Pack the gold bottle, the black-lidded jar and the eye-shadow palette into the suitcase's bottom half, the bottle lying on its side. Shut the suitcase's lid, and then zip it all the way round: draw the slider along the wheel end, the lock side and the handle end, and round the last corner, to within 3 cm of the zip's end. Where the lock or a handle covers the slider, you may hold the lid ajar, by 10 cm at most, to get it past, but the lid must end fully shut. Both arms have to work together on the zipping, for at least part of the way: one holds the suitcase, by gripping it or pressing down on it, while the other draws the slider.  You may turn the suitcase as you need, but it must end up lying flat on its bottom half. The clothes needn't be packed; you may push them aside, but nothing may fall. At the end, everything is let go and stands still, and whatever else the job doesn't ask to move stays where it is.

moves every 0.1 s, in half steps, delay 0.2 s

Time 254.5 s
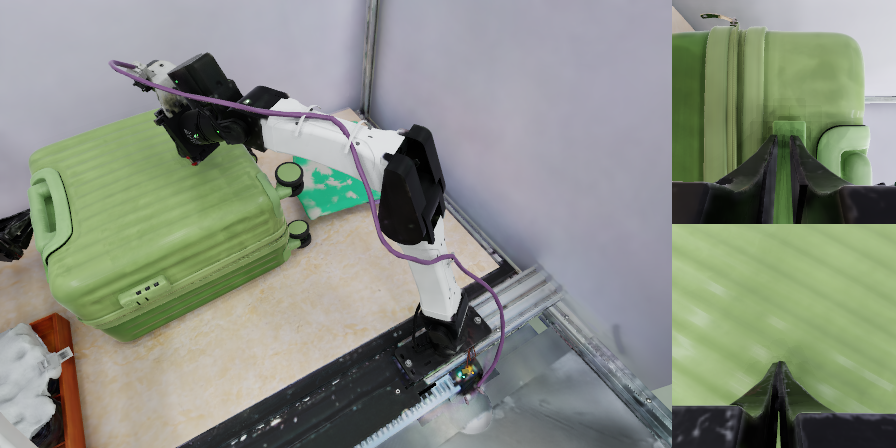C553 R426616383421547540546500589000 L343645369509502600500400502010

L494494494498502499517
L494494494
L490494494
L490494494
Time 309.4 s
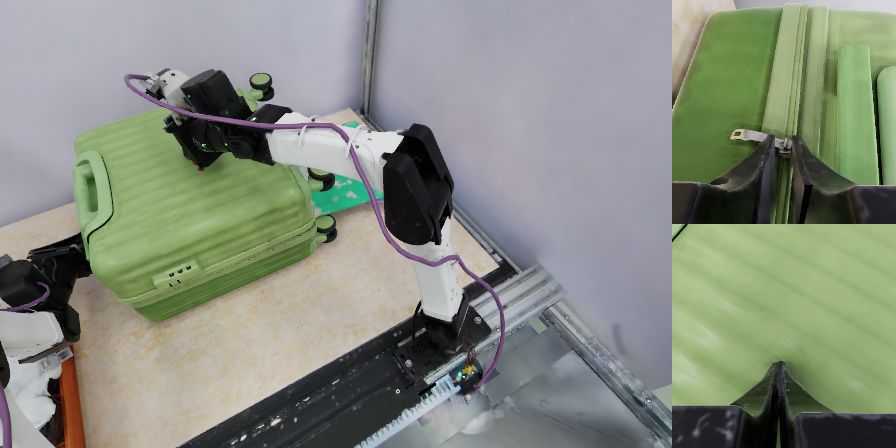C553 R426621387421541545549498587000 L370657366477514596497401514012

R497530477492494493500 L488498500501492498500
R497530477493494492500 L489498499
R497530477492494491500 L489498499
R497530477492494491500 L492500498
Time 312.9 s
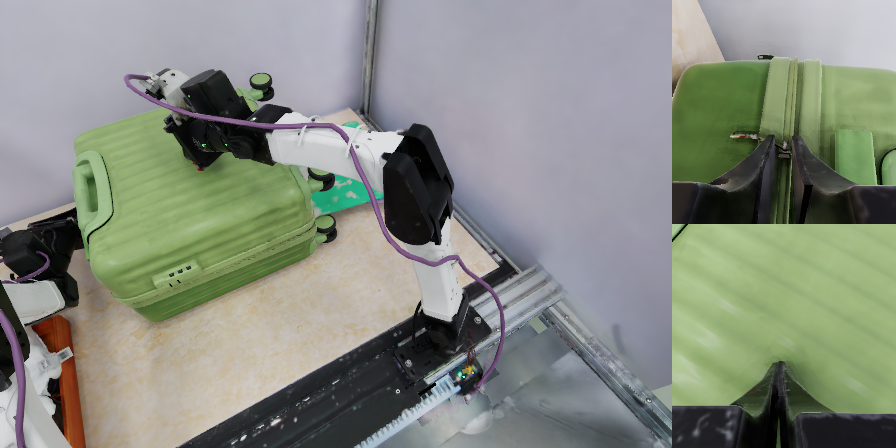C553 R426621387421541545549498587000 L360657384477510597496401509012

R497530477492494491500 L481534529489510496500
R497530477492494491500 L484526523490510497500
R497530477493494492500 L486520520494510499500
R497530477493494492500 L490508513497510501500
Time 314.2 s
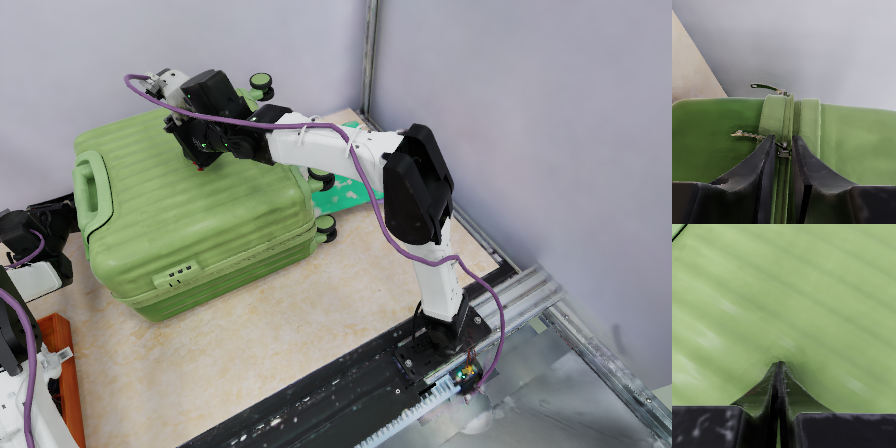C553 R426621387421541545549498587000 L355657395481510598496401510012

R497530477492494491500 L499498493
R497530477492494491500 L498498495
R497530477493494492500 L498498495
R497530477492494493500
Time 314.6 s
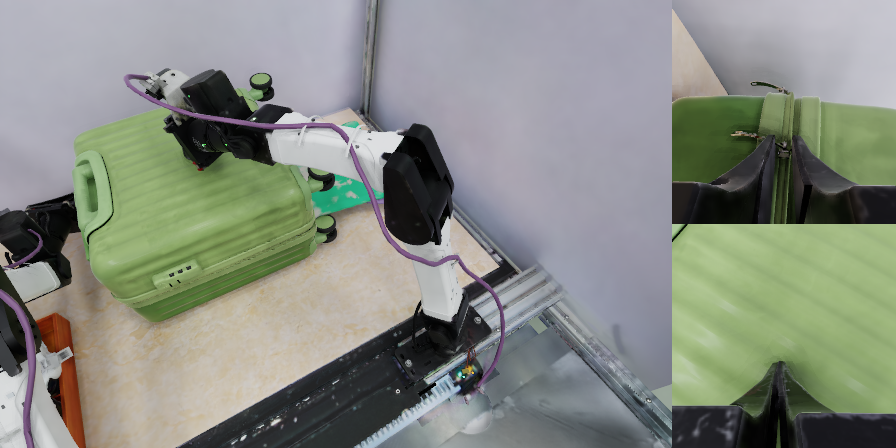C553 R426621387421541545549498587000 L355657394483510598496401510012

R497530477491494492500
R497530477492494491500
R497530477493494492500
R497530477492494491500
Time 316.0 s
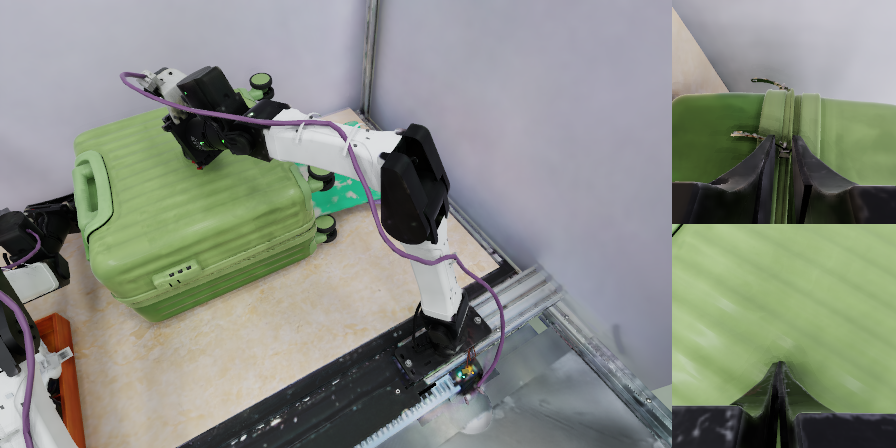C553 R426621387422545544548498587000 L355657394484510598497401510012

R499466493500494504500 L435500472499478502500
R498466496501496507500 L424500464499476502500
R496466500502498508500 L419500452499474502500
R496464500502498508500 L415500443499474502500
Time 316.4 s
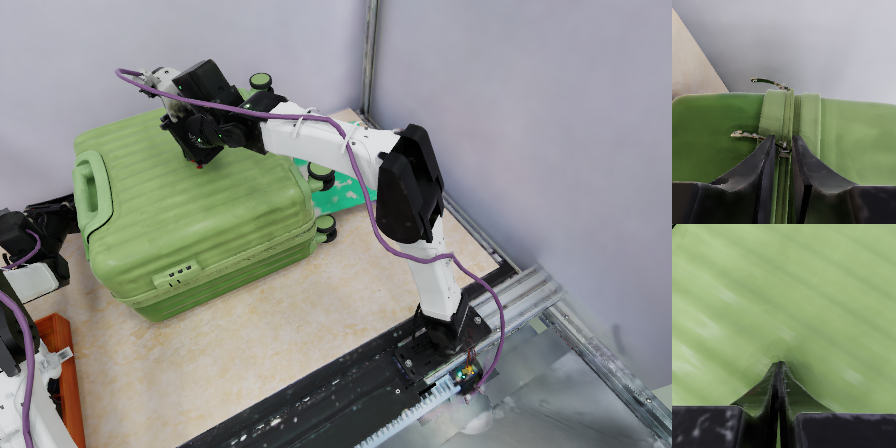C553 R427621386423549541547499588000 L355657394484510598498400510012

R496464502504500509500 L413500434498472499500
R497464505505500507500 L411500431495472497500
R498464508505502507500 L412500429495472497500
R501466510505504507500 L412500429493472496500
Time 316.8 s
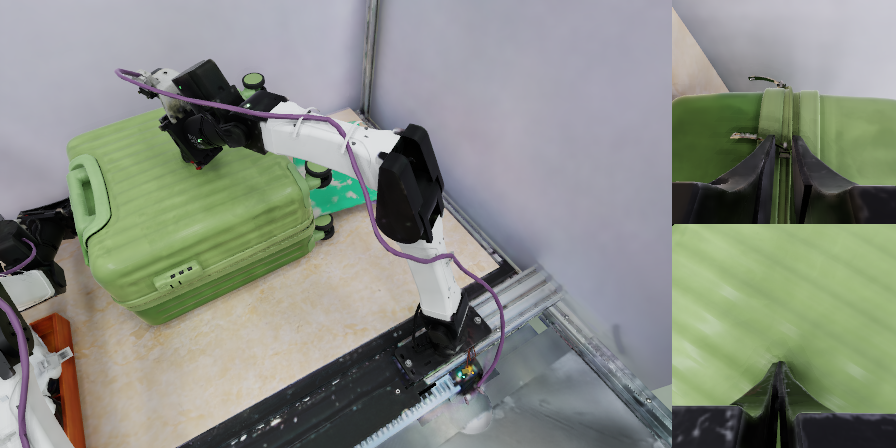C553 R426621384422549538544501590000 L353657389484507598499400507012

R500466512507504508500 L416500434495472497500
R498466512507504508500 L417500439495474497500
R498466515507504508500 L424498452495474497500
R498466515508506509500 L428498461495474497500
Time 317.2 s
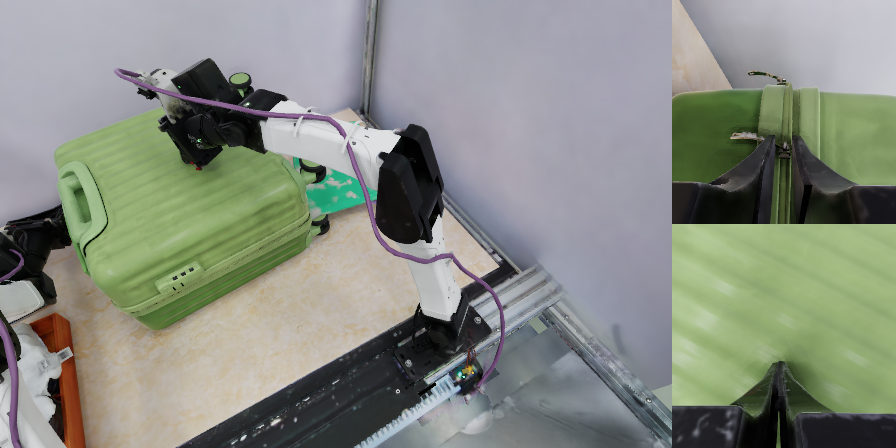C553 R426621383422550537543501590000 L350657383483507598499400507012

R497468514508506509500 L431498468493474496500
R497470514507504508500 L432500470493472496500
R497482514507504508500 L445498476494478494500
R496496511506504510500 L456498480494482494500
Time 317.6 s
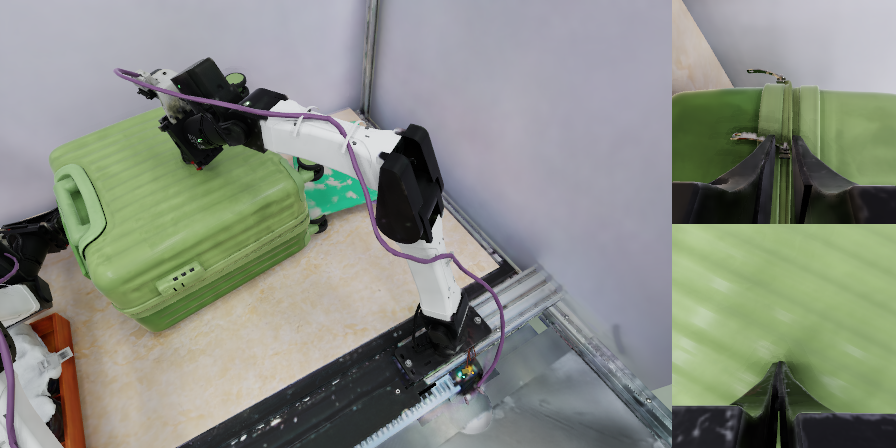C553 R427621383422551537544501590000 L349657381483507598500400507012

R493504508506502510500 L469498485494486494500
R494512506506502510500 L479498488494490494500
R498520503503500506500 L485498489494492494500
R497528501 L491498492494494494500
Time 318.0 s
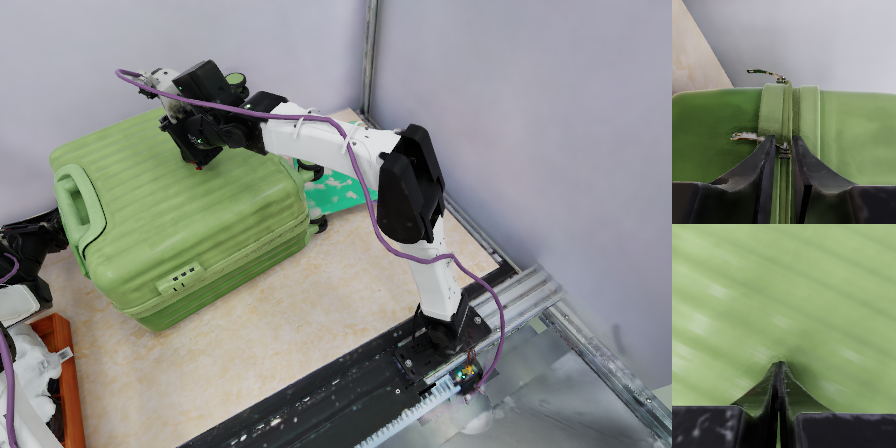C553 R426621384422548539545500589000 L349657381483507598500400507012

R499532497 L491498492494494494500
R502538497 L491498492494494494500
R503538495496498495500 L489498491494494494500
R506538494497498494500 L491498492494494494500
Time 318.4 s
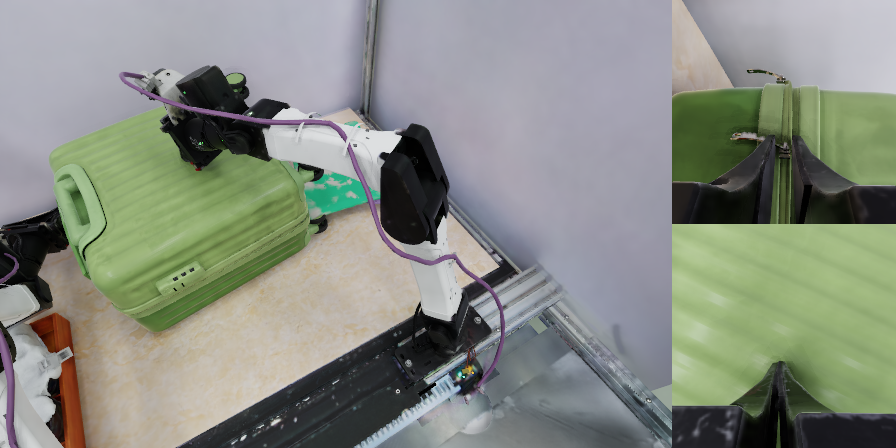C553 R425621385420544541546500589000 L349657381483507598500400507012

R506536494495498493500 L489498491494494494500
R506538494495498493500 L491498492496494495500
R506538494495498493500 L489498496498494496500
R506538494495498493500 L489498496499494497500
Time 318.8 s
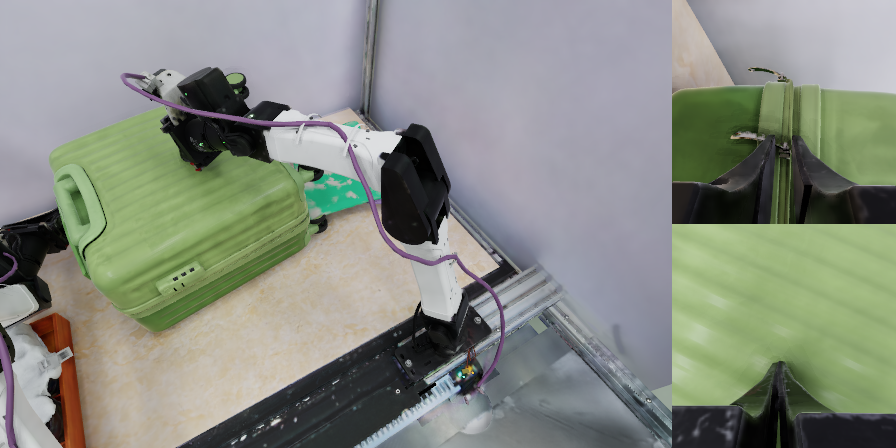C553 R425621385420543541546500589000 L349657381483509598499400509012

R506536494495498493500 L489498499
R506536494493498492500 L489498499
R506536494493498492500 L489498499
R506536494493498492500 L489498499
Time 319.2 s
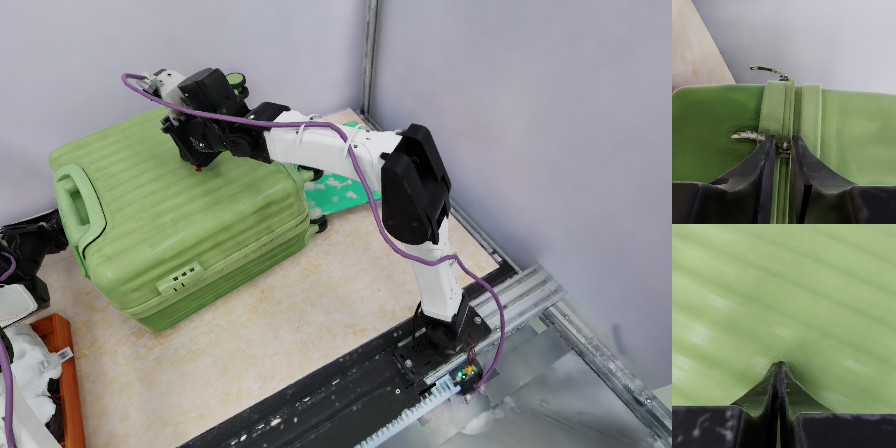C553 R425621385419542541546500589000 L349657381483510598498401510012

R506536494494498490500 L489498499
R506536494496498491500 L489498499
R506534494496498491500 L491498500
R506534494495498493500 L491498500
R506536494493498492500 L491498500
R506536494493498492500 L491498500
R506534494493498492500 L491498500
R506534494495498493500 L491498500
R504534493495498493500 L491498500
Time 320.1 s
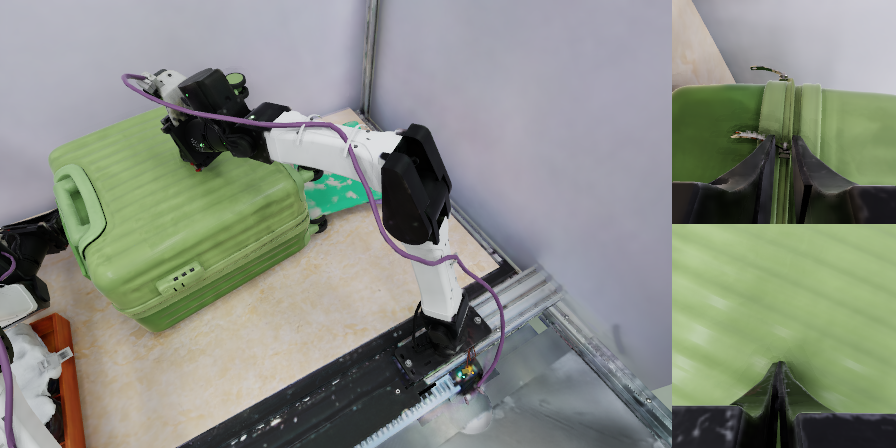C553 R425621385419542542546500589000 L349657381483510598497401510012

R506534494496498491500 L491498500
R506534494494498490500 L491498500
R506534494494498490500 L491498500
R504532493493498492500 L491498500
R506534494493498492500 L495518502497502498500
R506534494493498492500 L497540505491506492500
R504534493494498490500 L490540513491508492500
R506532494496498491500 L485540519491510492500
R504532493496498491500 L481538526492512493500
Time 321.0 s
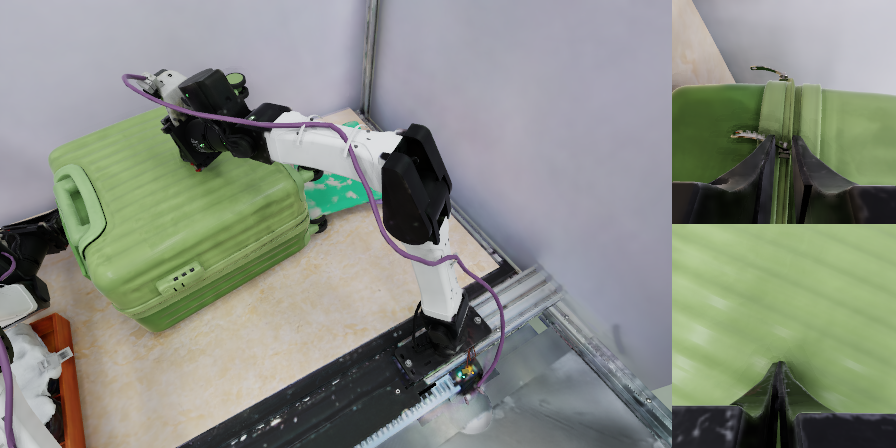C553 R425621385419542542546500589000 L349657381483511598497401510012

R506534494493498492500 L480534528495514497500
R506534494493498492500 L482538527495516497500
R506534494493498492500 L488540525495518497500
R506534494494498490500 L489540524498518496500
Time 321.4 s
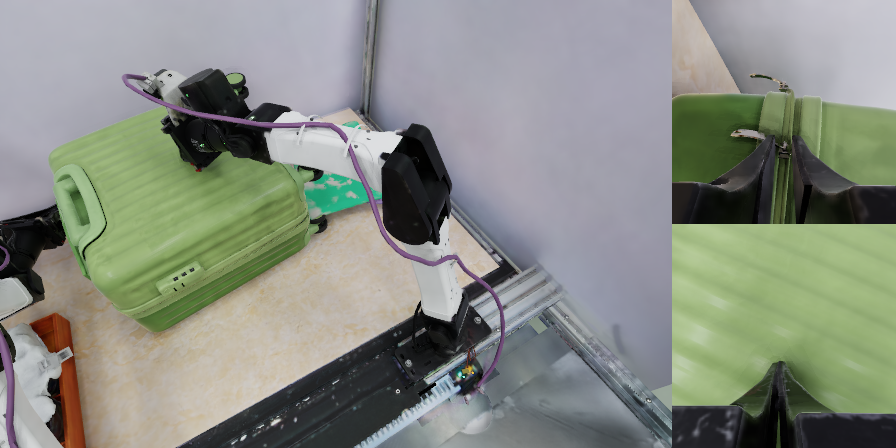C553 R425621385419542542546500589000 L347657384486512598495401512012

R504534493494498490500 L492540523498518496500
R504534493494498490500 L493540521498520496500
R504532493493498492500 L495540520498520496500
R506534494493498492500 L498540520498522496500
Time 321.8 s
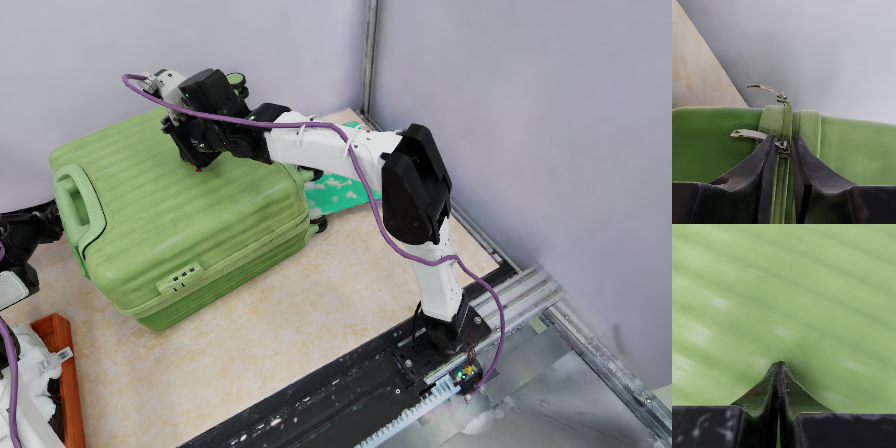C553 R425621385419542542546500589000 L345657387492512599496401512012

R506534494494498490500 L500542516496522495500
R506534494494498490500 L496518516502520501500
R504534493494498490500 L491496516506516506500
R506534494493498492500 L493496512506512506500
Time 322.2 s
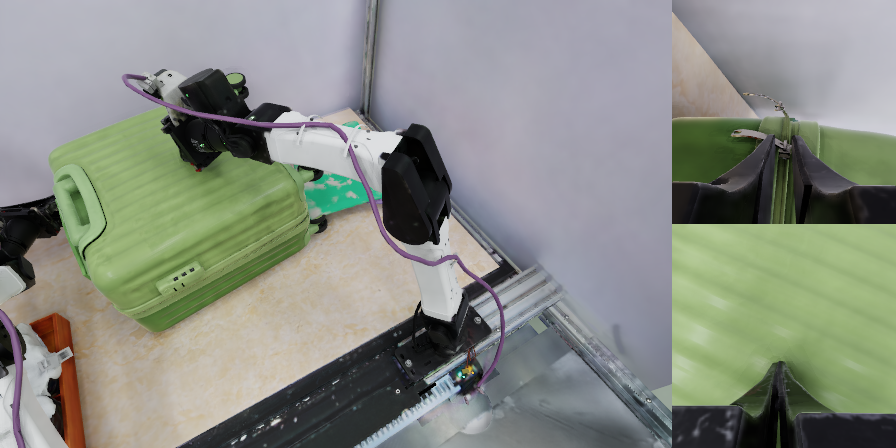C553 R425621385419542542546500589000 L344657391498511599496401511012

R504534493493498492500 L493496508507510508500
R504534493493498492500 L493498505507508508500
R506532494494498490500 L495498504508506507500
R504532493496498491500 L494496503508506507500
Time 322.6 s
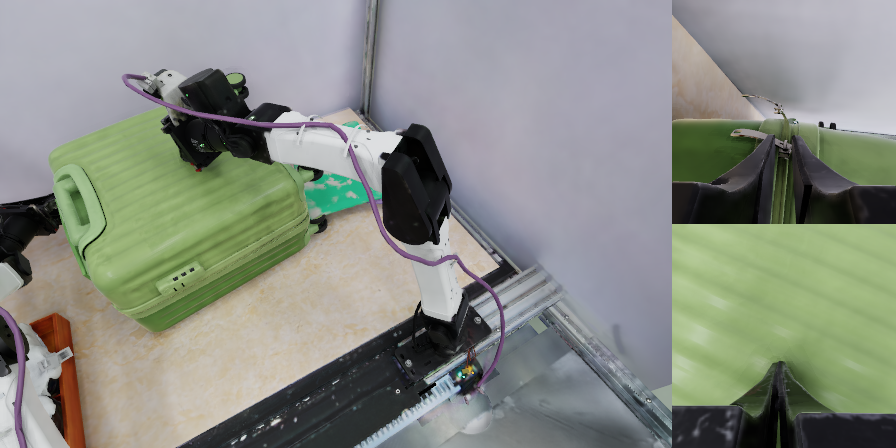C553 R425621385419542542546500589000 L344657392502512599495401512012

R506532494496498491500 L494498503508506507500
R506532494495498493500 L494498503507506508500
R506532494495498493500 L494498503507504508500
R506532494493498492500 L495498502508504507500
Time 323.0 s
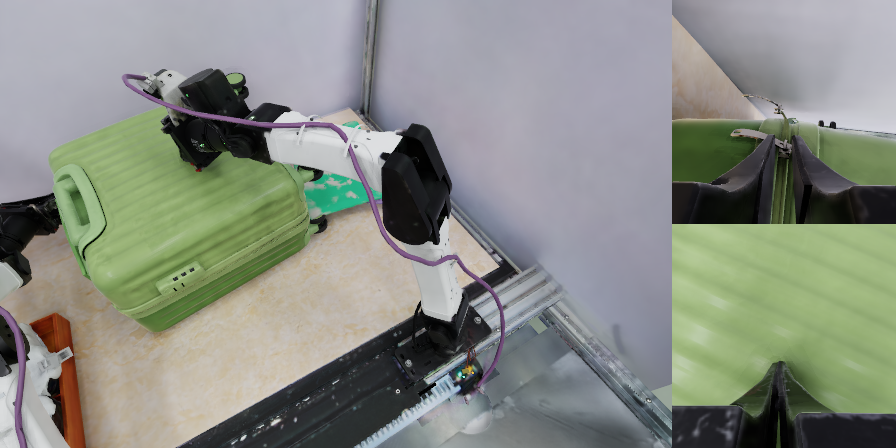C553 R425621385419542542546500589000 L343657392503512599496401512012

R504532493494498490500 L495496502508504507500
R506530494494498490500 L495496502508504507500
R506530494494498490500 L495498502506502506500
R506532494494498490500 L495496502506500506500
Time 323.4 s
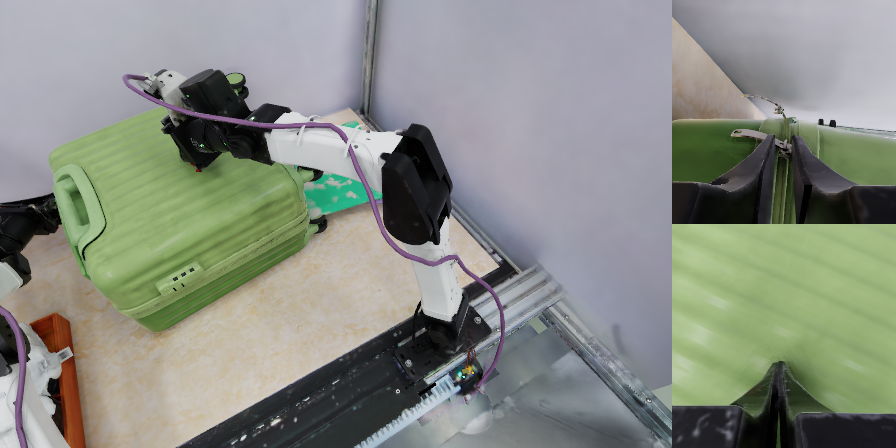C553 R425621385419541542546500589000 L343657392504511599496401511012

R506530494494498490500 L495498502506500506500
R506530494494498490500 L495496502506500506500
R506530494494498490500 L495496502506500506500
R506532494494498490500 L495496502506500506500
R506530494494498490500 L501522503500506500500
R506530494494498490500 L509548505494512494500
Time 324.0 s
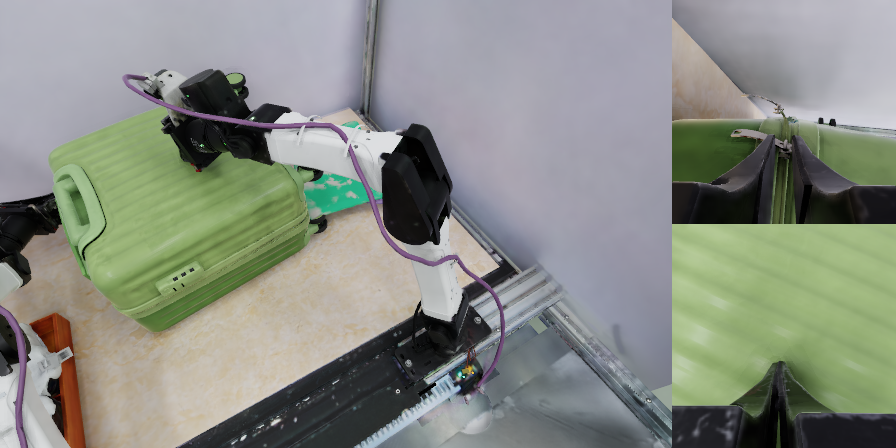C553 R425621385419541542546500589000 L343657392504511599496401511012

R506530494494498490500 L507548511494516494500
R506530494494498490500 L508550514492516493500
R506530494494498490500 L510548515491514492500
R506530494494498490500 L512546516489514491500
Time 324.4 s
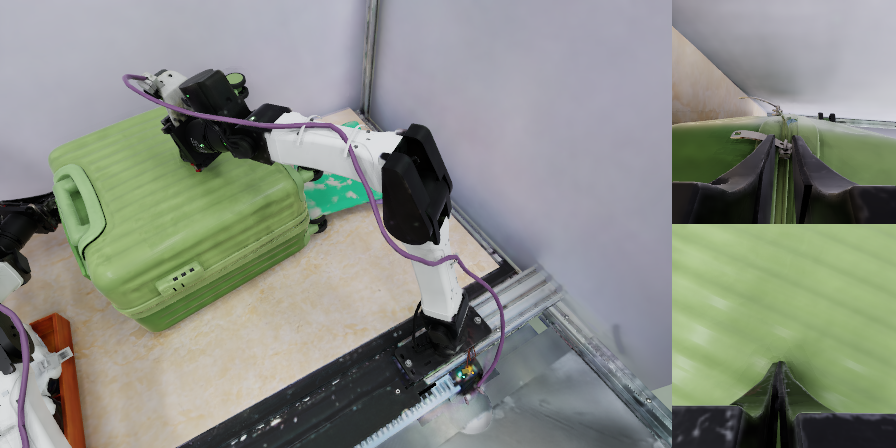C553 R425621385419541542546500589000 L343657394508508599498400508012

R506532494494498490500 L514552515485512489500
R506530494494498490500 L516560516484512488500
R506532494494498490500 L513554517484508491500
R506532494494498490500 L510548519486506492500
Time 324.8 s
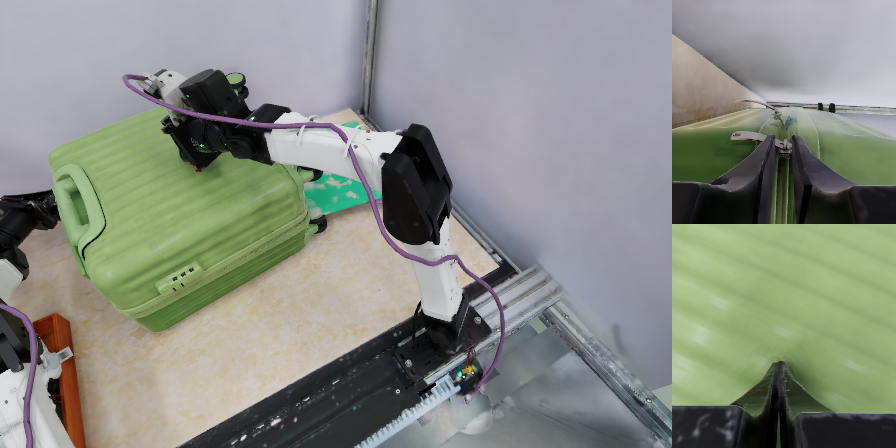C553 R425621385419541542546500589000 L343657396515507599498400507012

R506532494494498490500 L505520519492502498500
R506532494494498490500 L504494521499500502500
R508532493494498490500 L505496516
R508532493494498490500 L505496515
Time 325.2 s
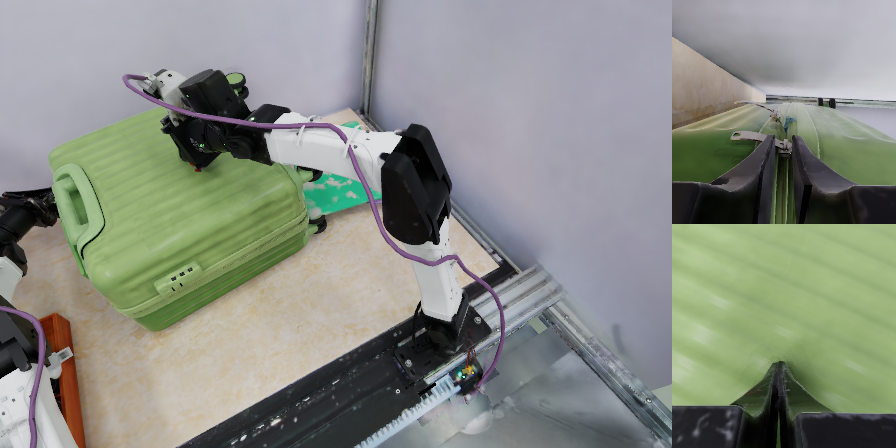C553 R425620385419541542545500589000 L343657397519507598498400507012

R508532493493498489500 L506498513
R508532493493498489500 L506498513
R508532493493498489500 L506498513
R509532492493498489500 L506496513
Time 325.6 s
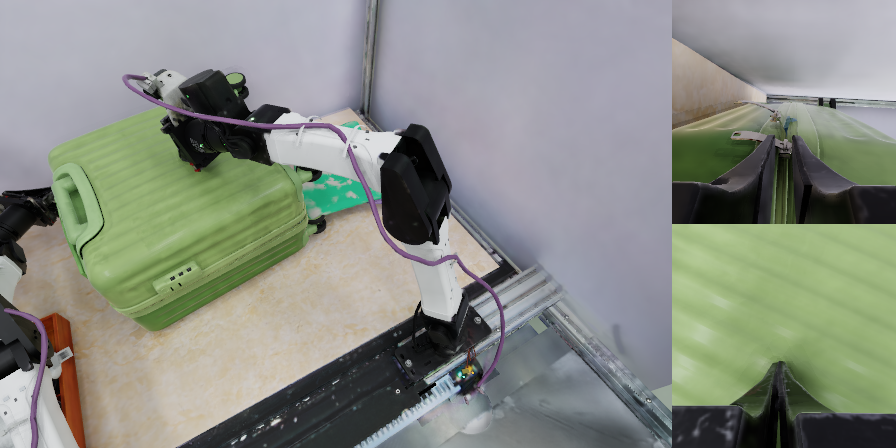C553 R425620386419540542545500589000 L343657398520507598498400508012

R508532493493498489500 L506498513
R508532493493498489500 L506496513
R508532493494498490500 L506498513
R508532493494498490500 L506498513
R508532493493498489500 L508498514
R508532493493500489500 L506496513
R508532493493498489500 L506496513
R508532493494498490500 L508496514501498503500
R508532493494498490500 L509496512
R510532494493498489500 L512496516
R508532493493500489500 L515496518
R509532492493500489500 L516496521
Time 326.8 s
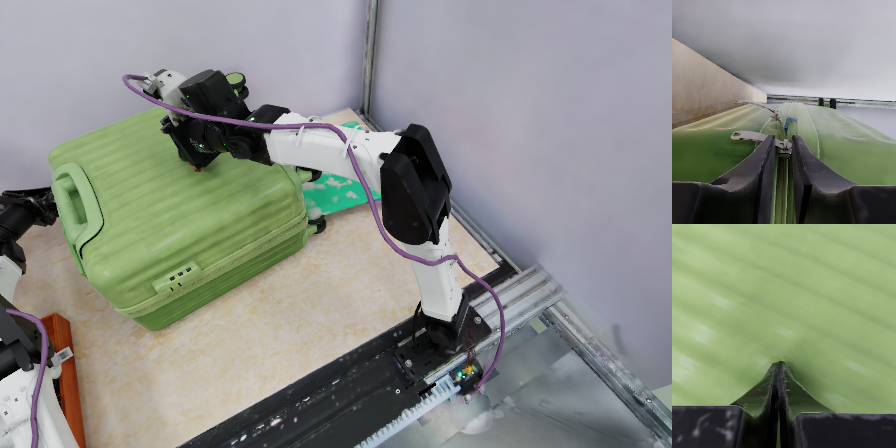C553 R425620386418540542545500589000 L343657398520508598499400508012

R509532492494500487500 L519496523
R510532494494498487500 L521496524
R511532493494500487500 L521496524
R511532493494500487500 L521496524
R511532493493500489500 L521496524
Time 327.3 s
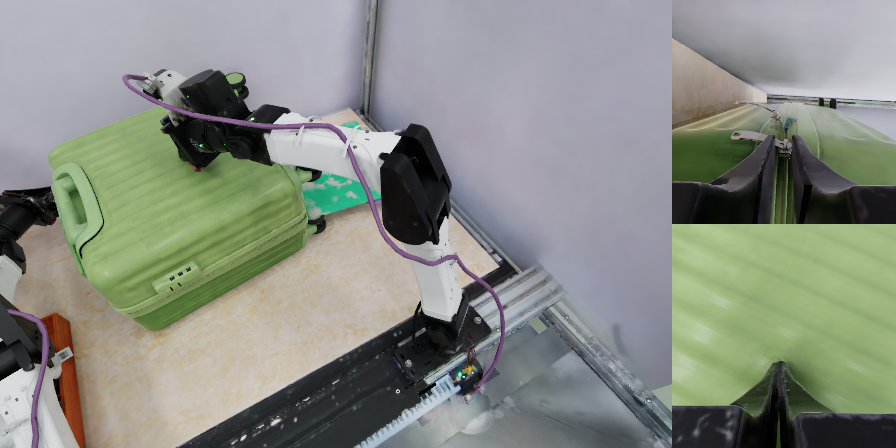C553 R425620386418540542545500589000 L343657398520508598499400508012

R511532493493500489500 L521496524
R509532492494498487500 L521496524
R509532492494498487500 L521496524
R509532492494498487500 L521496524
R509532492493500489500 L521496524
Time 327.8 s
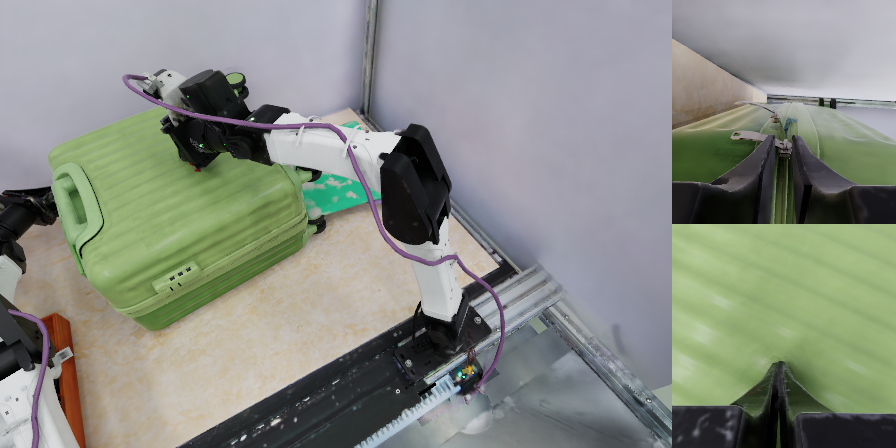C553 R425620386418540542545500589000 L343657398520508598499400508012

R511532493493500489500 L521496524
R511532493493500489500 L521496524
R511532493494498487500 L521496524
R511532493494498487500 L521496524
R511532493494498487500 L521496524
R511532493493500489500 L521496524
R511532493493500489500 L521496524
R511532493493500489500 L522496522
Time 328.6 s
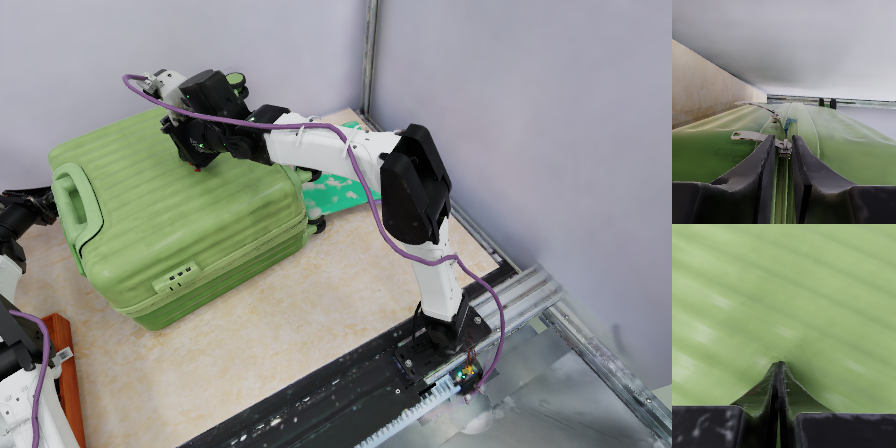C553 R424620386418540542545500589000 L343657398520508598499400508012

R511532493494498487500 L522496522
R511532493494498487500 L522498522
R509532492494498487500 L514498515
R509532492493500489500 L508498509500498500500
R511532493493500489500 L501498503
R511532493493500489500 L495498497
R511532493494498487500 L495498497500498500514
R511532493494498487500 L497498498500498500512
R511532493494500487500 L497498498500498500509
R511532493493500489500 L539502504498514499500
R511532493493500489500 L590502524498528496500
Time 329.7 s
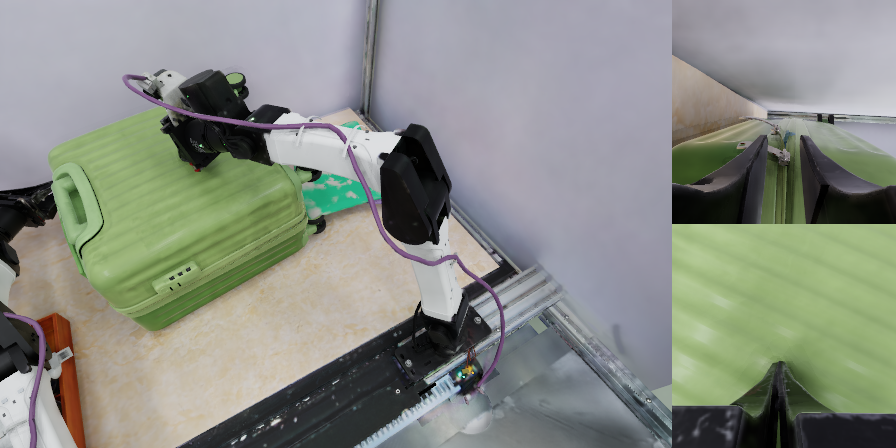C553 R424621386418540541545500589000 L333656396509507599499400507023

R511532493494500487500 L620504536498538496500
R511532493494500487500 L621504530498538496500
R511532493494500487500 L601504513498536496500
R510532494494500487500 L563504485498528496500
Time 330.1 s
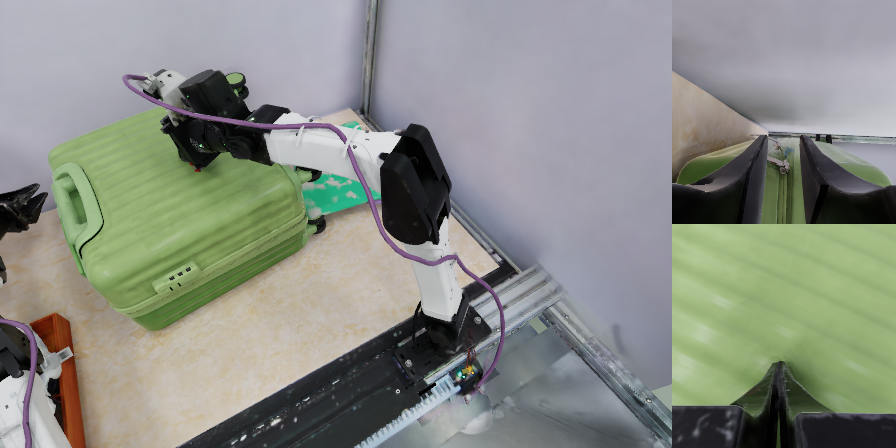C553 R424621386418540541545500589000 L329656395503507600499400507023

R511532493494500487500 L529488466500520500500
R511532493494500487500 L509472459503514502500
R511532493494500487500 L504458461508514507500
R511532493494500487500 L506456469509514508500
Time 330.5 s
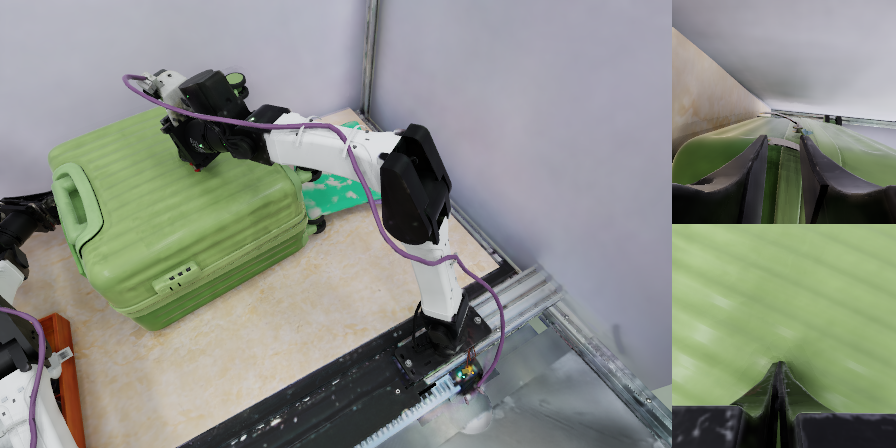C553 R424621386418540541545500589000 L339662397512511599495401512023

R511532493494500487500 L513466477508514507500
R510532494494500487500 L520478481505516503500
R511532493494500487500 L521484484502516501500
R511532493494500487500 L521484484502516501500
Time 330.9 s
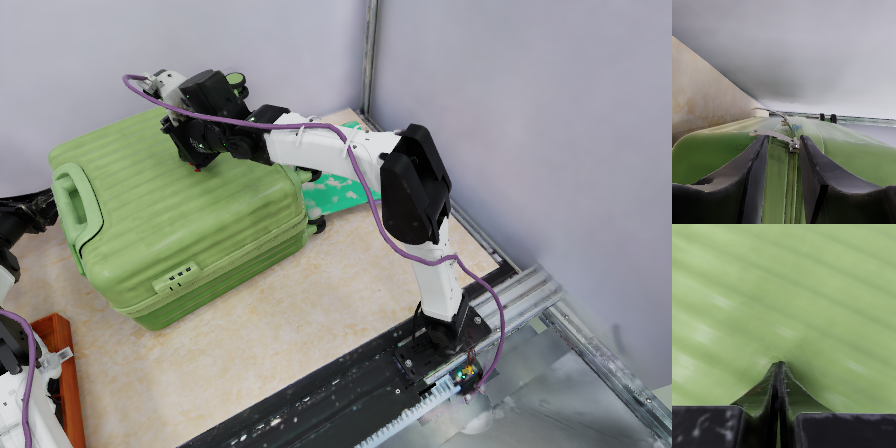C553 R424621386418540541545500589000 L337659394511509599498400509023

R511532493494500487500 L520484486502516501500
R510532494494500487500 L517484487502514501500
R510532494494500487500 L511486488502510501500
R511532493494500487500 L508490491502506501500
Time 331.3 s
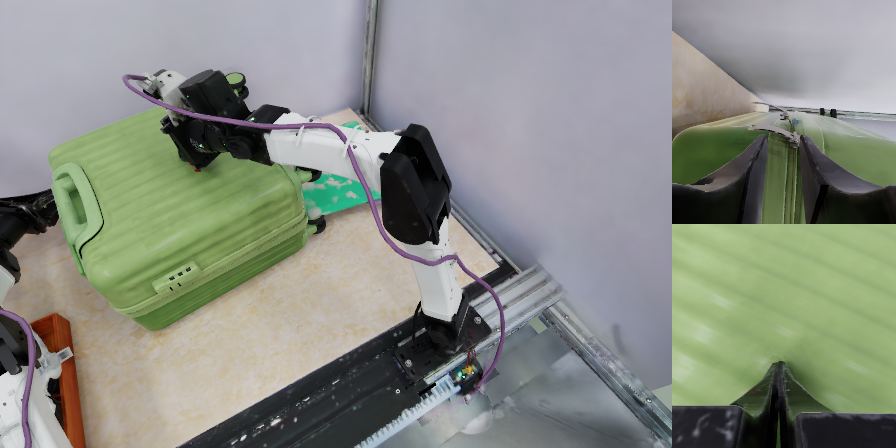C553 R424621386418540541545500589000 L339658394514508599498400509023

R511532493493500489500 L503496495
R511532493494500487500
R510532494495500488500 L499506502
R511532493494500487500 L499506502
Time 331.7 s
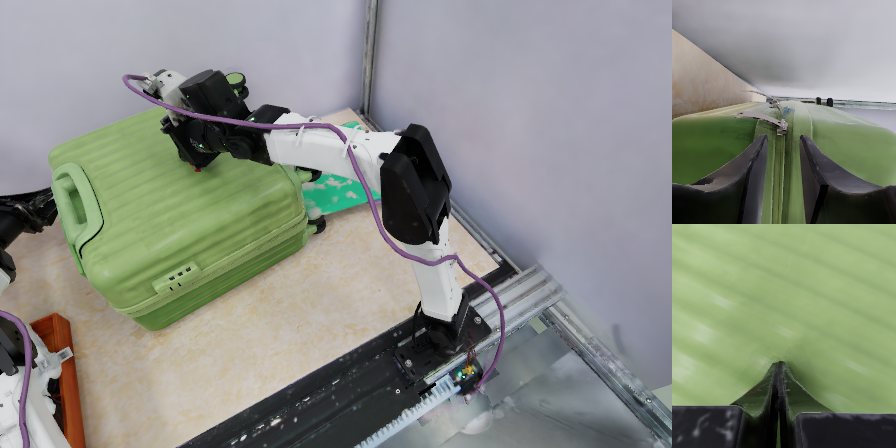C553 R424621386418540541545500589000 L340656392518507598498400508023

R511532493494500487500 L498506503
R511532493493500489500 L499506502
R510532494493500489500 L499508502
R511532493494500487500 L499508502
R511532493494500487500 L499508502
R510532494495500488500 L499508502
R511532493494500487500 L499508502
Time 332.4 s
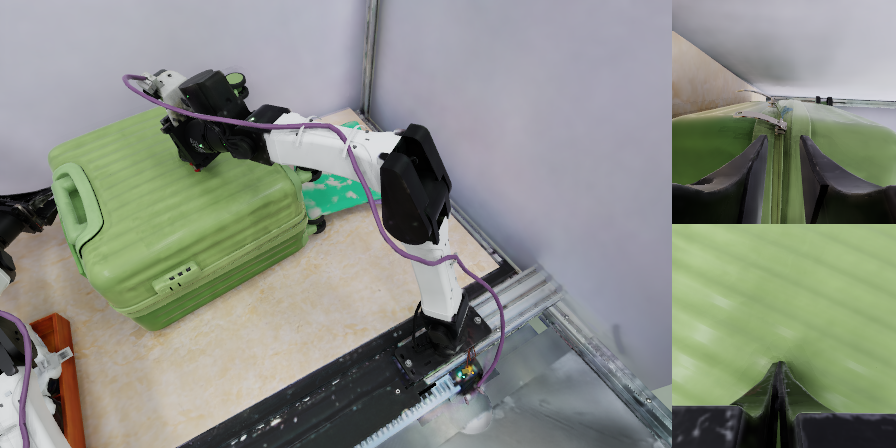C553 R424621386418540541545500589000 L340655392518507598499400507023

R511532493494500487500 L499508502498500499494
R511532493493500489500 L499508502498500499494
R511532493493500489500 L499508502498500499489
R511532493494500487500 L499508502498500499490
R511532493494500487500 L499506502498500499492
R511532493494500487500 L499506502
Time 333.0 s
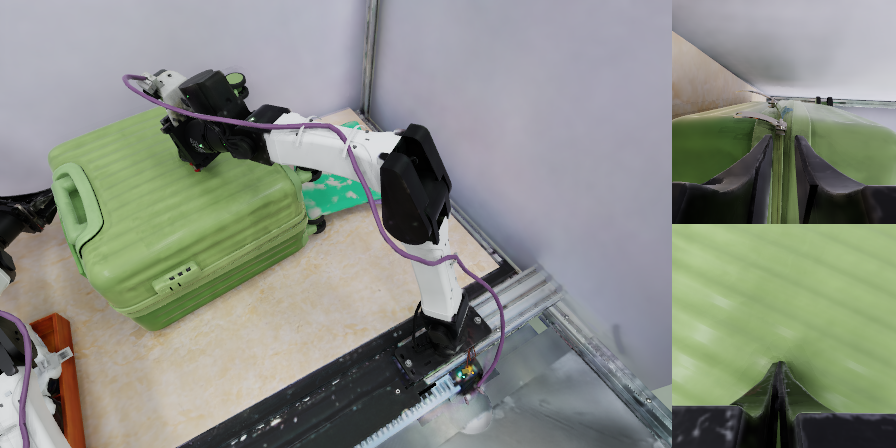C553 R424621386418540541545500589000 L340655392518507598499400507012

R511532493494500487500 L499506502
R511532493494500487500 L499506502
R510532494494500487500 L499508502
R511532493494500487500 L505512507
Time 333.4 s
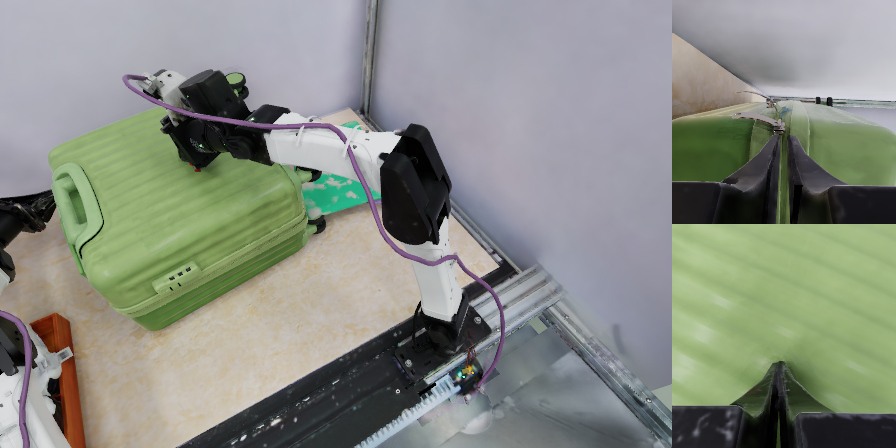C553 R424621386418540541545500589000 L340655392518507598499400507005

R511532493494500487500 L509514512498500499500
R511532493494500487500 L512516516
R511532493494500487500 L511514518
R510532494494500487500 L516512521
